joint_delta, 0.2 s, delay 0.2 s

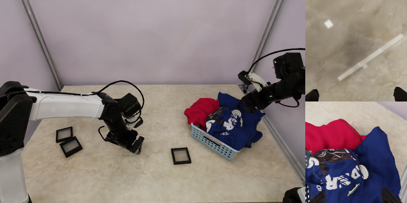R joints -1 79 68 -44 -17 -32, 356 -348 202, 56 29 -78, 57 -82 10, 73. L joints -46 108 75 -46 6 -15, 254 108 56, 6 -21 -98, -54 -83 14, 91. Camera -174 15 648, 77 0 -64, 0 -100 0

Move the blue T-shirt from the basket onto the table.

R546611611331461353499 L595398438460471364501
